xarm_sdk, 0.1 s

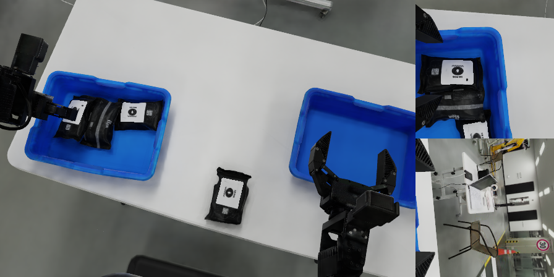R 452 -213 282, 98 -3 -18, -4 -99 -9, 103. L 403 431 117, 26 -1 -97, -3 -100 0, 74. Camera 152 -1 1013, 29 8 -95, 25 -97 0
right.set_servo_cartesian([452.5, -213.1, 281.7, -152.3, -78.5, -29.7])
right.set_gripper_position(850)
left.set_servo_cartesian([402.7, 430.7, 117.4, -180.0, -15.2, -1.9])
left.set_gripper_position(612)

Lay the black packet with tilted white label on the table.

left.set_servo_cartesian([405.9, 429.7, 109.3, -179.9, -15.1, -1.8])
left.set_gripper_position(608)
